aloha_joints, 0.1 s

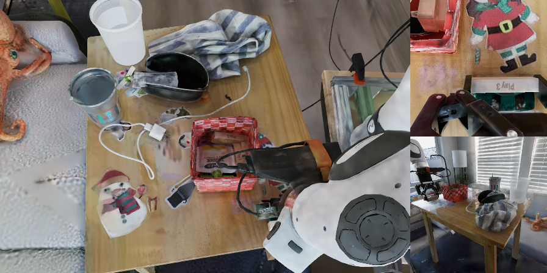R joints -12 -22 57 -145 2 121 -59, 311 233 13, 5 -33 -94, -99 -16 0, 75. Camera 452 415 660, 3 -45 -89, -100 -5 -1
[-0.211, -0.393, 0.995, -2.523, 0.043, 2.119, -1.033, 0.85]

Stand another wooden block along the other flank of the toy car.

[-0.206, -0.397, 0.991, -2.522, 0.044, 2.114, -1.036, 0.39]
